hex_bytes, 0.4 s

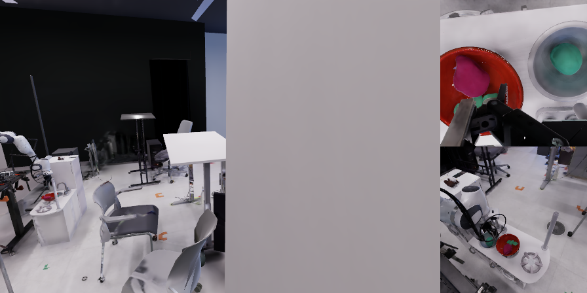R -1998 1139 2370, -2 100 -3, -22 2 98, 88. Camera 1281, 0 26 96, 100 0 0

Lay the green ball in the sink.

8018078078027F380300E
